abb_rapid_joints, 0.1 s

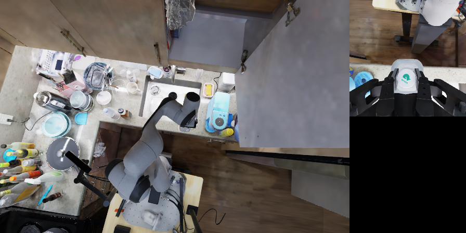R joints -51 -27 31 -140 4 99 102, 314 -125 377, -34 -2 -94, -11 99 2, 28. Camera 162 -82 1532, 17 4 -99, 21 -98 0
MoveAbsJ [-51.1,-26.9,30.9,-140.1,4.4,99.0,102.4], vmax, fine, tool0;
g_MoveTo 27.7;

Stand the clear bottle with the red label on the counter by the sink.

MoveAbsJ [-53.5,-14.7,36.0,-135.7,-1.5,100.8,111.4], vmax, fine, tool0;
g_MoveTo 0.1;
